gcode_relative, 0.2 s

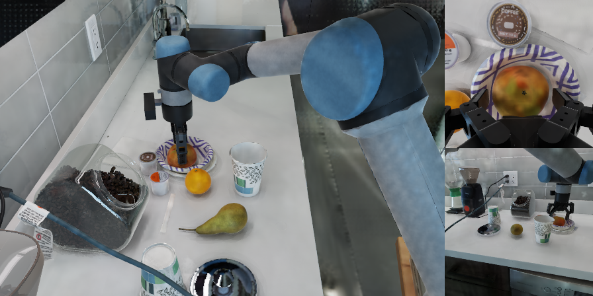R 680 -314 46, 0 0 -100, 42 -91 -1, 85. Camera 357 480 666, 21 -79 -58, -97 -26 0

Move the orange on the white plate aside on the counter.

G91 G1 X0.0 Y0.5 Z-0.7
